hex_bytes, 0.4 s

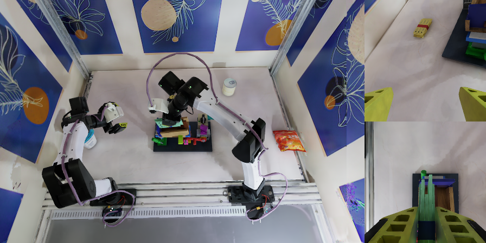R -86 715 428, -48 88 2, 2 -1 100, 16. L -290 766 481, 62 57 54, 43 33 -84, 74. Camera 949, -2 86 51, 100 2 0

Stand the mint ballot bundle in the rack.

80F8027FF80180A7F0FF374597280E7F771256C310
